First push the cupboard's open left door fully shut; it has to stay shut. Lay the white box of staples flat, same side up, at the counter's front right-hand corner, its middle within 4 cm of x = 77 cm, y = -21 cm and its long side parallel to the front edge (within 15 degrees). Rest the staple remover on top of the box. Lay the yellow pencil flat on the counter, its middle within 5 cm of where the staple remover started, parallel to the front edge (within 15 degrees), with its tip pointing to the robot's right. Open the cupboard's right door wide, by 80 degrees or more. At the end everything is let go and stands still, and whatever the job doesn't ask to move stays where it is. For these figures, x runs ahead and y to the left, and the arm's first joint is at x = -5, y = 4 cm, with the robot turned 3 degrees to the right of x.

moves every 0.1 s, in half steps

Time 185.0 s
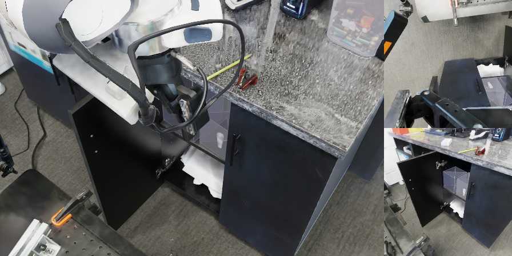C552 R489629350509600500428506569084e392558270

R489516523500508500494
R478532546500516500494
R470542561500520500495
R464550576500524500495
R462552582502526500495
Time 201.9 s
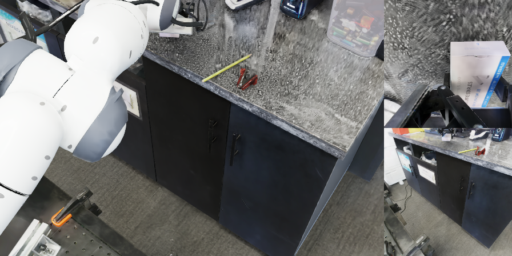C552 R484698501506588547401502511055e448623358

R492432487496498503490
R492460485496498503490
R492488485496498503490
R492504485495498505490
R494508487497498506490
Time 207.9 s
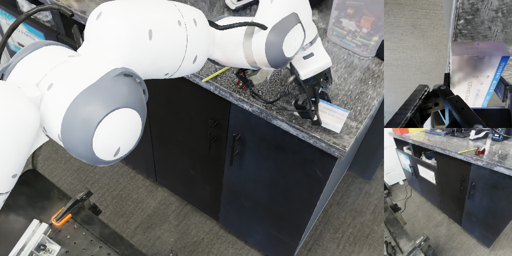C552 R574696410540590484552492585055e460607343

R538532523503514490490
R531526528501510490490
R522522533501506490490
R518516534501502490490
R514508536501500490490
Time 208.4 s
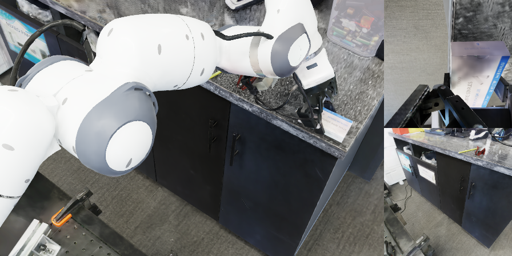C552 R577702409540590482556492582055e462614344

R514508534501500490490
R514508534501500490490
R514510534503500490490
R514514534503500490490
R514510534503500490490
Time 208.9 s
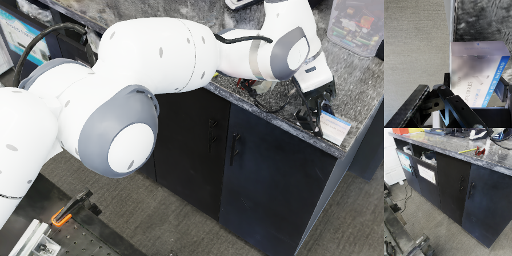C552 R576705409539590482557492582055e463615344

R516504534503498488490
R516500536503498488490
R516496536503498488490
R516496536503498488490
R516496536503498488490
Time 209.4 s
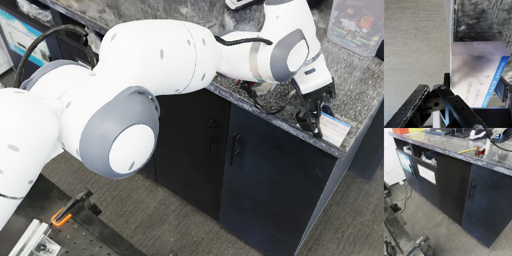C552 R577706410539590482557491582055e463616345

R514494534501498490490
R512492530501498490490
R509490523501498494490
R504490513
R504490502
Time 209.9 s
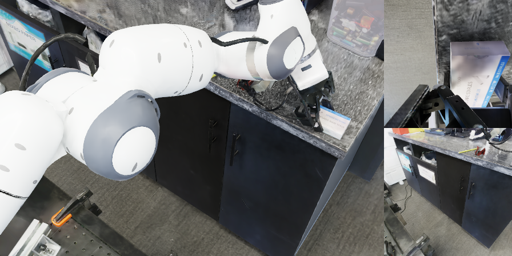C552 R578706414544588484555488582055e462621346

R503492492
R501494490
R497496492
R495498493
R495498493
R495498493
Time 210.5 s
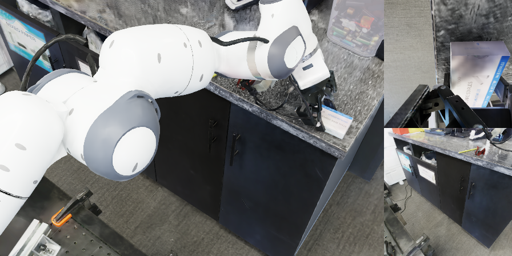C552 R579705414544588483556488582055e463621346

R495498495
R494498497
R494498497
R494498499
R494498499
R494498499
R496500500
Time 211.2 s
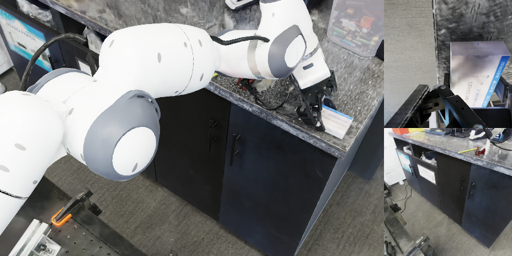C552 R579705414544588483556488582055e463620346

R496502498
hold
hold
hold
hold
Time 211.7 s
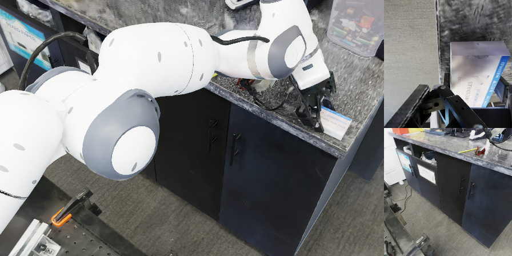C552 R578705413543589483556489582055e463620346

R502498502500500498519
R502498502500500498519
R502500502500500498519
R502500502500500498512
R502504500
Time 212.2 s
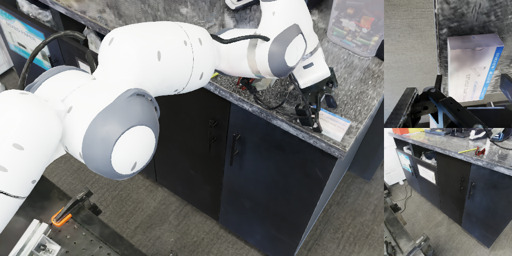C552 R578704413543589483556488582074e463619346

R502506500
R502506500
R502504500
R502504502
hold
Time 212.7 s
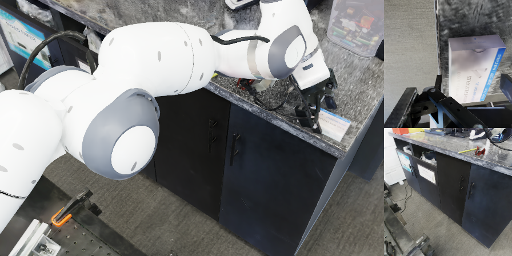C552 R578705413543589483556488582074e462619346

hold
R502486502
R502470502
R502434500
R502400500
R481412510498484502500
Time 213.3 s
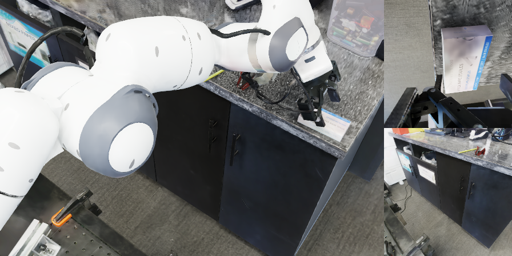C552 R579698415545588485555486582074e462616345

R460436517493468505500
R441468525493456507500
R430490530493450509500
R426498529493448509500
R426496527495448509500
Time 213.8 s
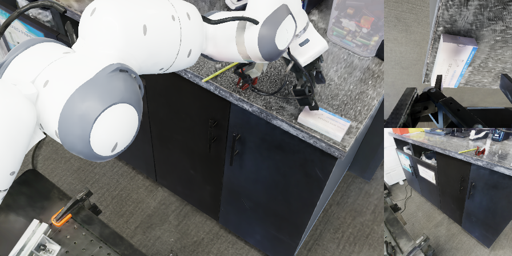C552 R571692422546589494531490595074e458605344

R428492525495448507500
R430488526495446507500
R432486526495446507500
R434486526495446507500
R439488525495446507500
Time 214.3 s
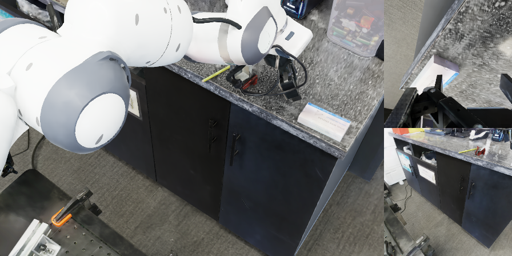C552 R559692430543590507497494600074e455597342

R443488523495448505500
R445488523495448505500
R444488525496448503500
R446488526496446503500
R446490528494446503500
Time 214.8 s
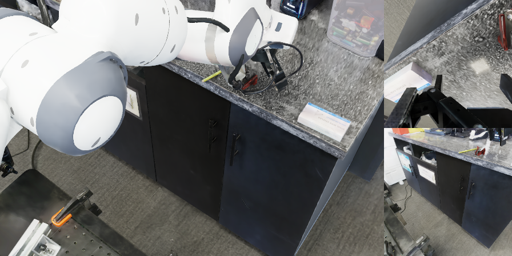C552 R547691437536592517463497593074e454592338

R448490526494448503500
R448490526496448501500
R468490516498464502500
R470490512498468502500
R475490509498470502500
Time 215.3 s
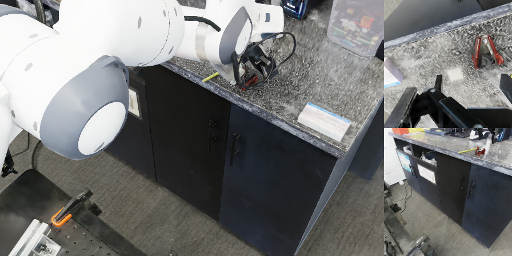C552 R538692443530592523439500579074e455591337

R474488511498470502500
R485488504500478502500
R488488503500482502500
R492488501500484502500
R490490501500484504500
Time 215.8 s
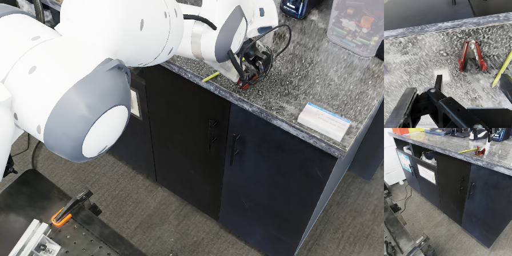C552 R533691446527593526428501569074e455591336

R490490501500484504500
R492490501500486504500
R492492501500486504500
R494492499500488504500
R499494496500492504500
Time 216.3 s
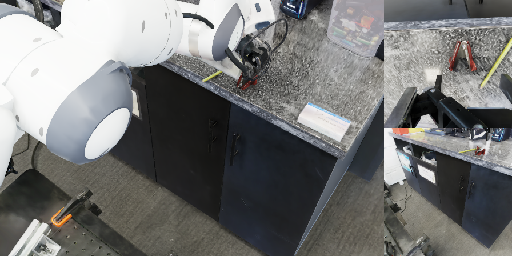C552 R530691448524593528421502562074e456591336

R503494492
R507494491
R507494489
R507494489
R507494491
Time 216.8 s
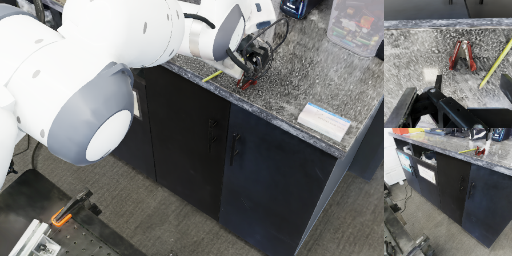C552 R531691448524593528421502561074e456591335

R503496492
R498496498
R496496501
R496496503
hold
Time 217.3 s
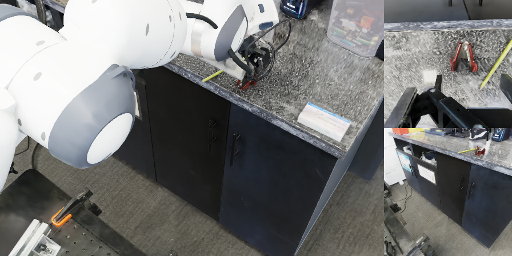C552 R531690447522593528421500561074e457591334

hold
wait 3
R513528512500502500500
R524554521500504500500
R531568530
R534584534
